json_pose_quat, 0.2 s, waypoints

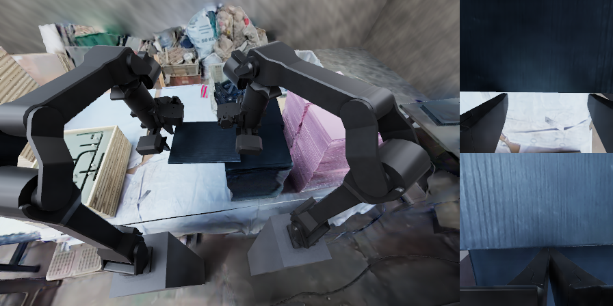R 255 -96 362, 8 13 -99, 98 -17 5, 0. L 291 125 356, 2 -17 -98, -99 14 -4, 59. Camera -80 -8 766, 58 -9 -81, -14 -99 0
{"right": {"position": [0.255, -0.096, 0.362], "rotation": [0.027, -0.761, -0.644, -0.073], "gripper": 0.000}, "left": {"position": [0.291, 0.125, 0.356], "rotation": [0.050, 0.653, -0.752, 0.072], "gripper": 0.059}}

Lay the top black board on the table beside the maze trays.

{"right": {"position": [0.254, -0.075, 0.363], "rotation": [0.038, -0.769, -0.633, -0.080]}, "left": {"position": [0.295, 0.132, 0.358], "rotation": [0.058, 0.637, -0.765, 0.078], "gripper": 0.060}}
